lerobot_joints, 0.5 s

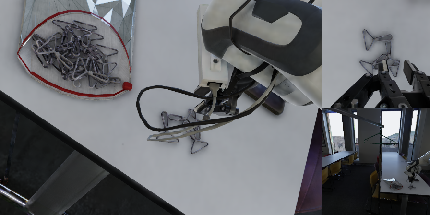R joints -12 40 -15 -96 14 136 70, 620 -299 82, 2 -1 -100, 97 -25 3, 32. Camera 302 210 696, 38 -52 -76, -22 -85 47
{"j1.pos": -12.3, "j2.pos": 40.5, "j3.pos": -15.1, "j4.pos": -95.7, "j5.pos": 14.3, "j6.pos": 136.1, "j7.pos": 70.4, "grip.pos": 36}

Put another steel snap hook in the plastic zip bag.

{"j1.pos": -15.3, "j2.pos": 43.4, "j3.pos": -14.2, "j4.pos": -91.3, "j5.pos": 13.8, "j6.pos": 133.0, "j7.pos": 64.8, "grip.pos": 35}
